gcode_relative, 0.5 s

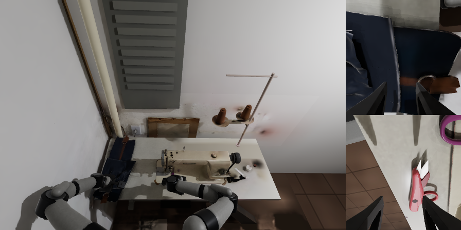R 369 -147 61, -5 -21 -98, 97 -24 0, 45. L 384 300 63, 12 -1 -99, -98 13 -12, 34. Camera -100 -53 1207, 71 -3 -71, 0 -100 3

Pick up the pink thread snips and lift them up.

T1 G91 G1 X16.1 Y-14.0 Z-31.2 A0.1 B0.2 C1.2 S46.4
T2 G91 G1 X-53.7 Y-65.7 Z28.0 A12.1 B-1.9 C-24.2 S40.2
